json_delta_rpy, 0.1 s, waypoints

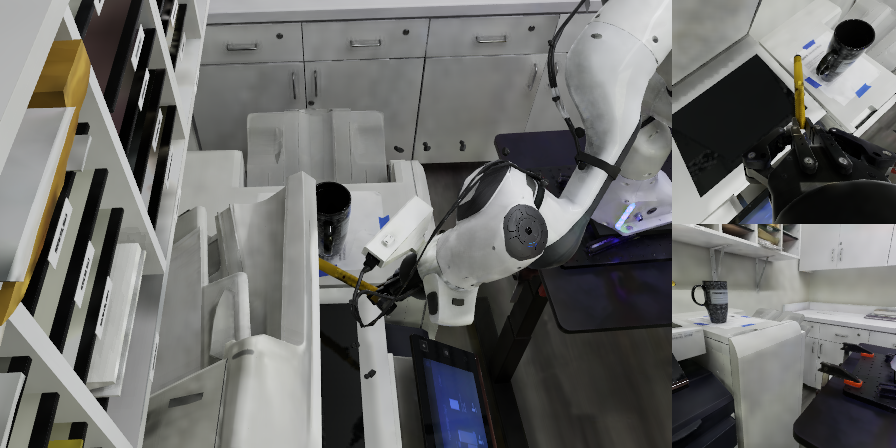R 609 319 156, 44 -31 -84, -68 -72 -10, 18. Camera 746 868 1055, -7 -62 -78, -99 11 0

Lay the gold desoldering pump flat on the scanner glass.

{"arm": {"position": {"x": 36.0, "y": 30.8, "z": -47.3}, "rotation": {"roll": -3.2, "pitch": -1.9, "yaw": 3.6}, "grip": 0.00}}
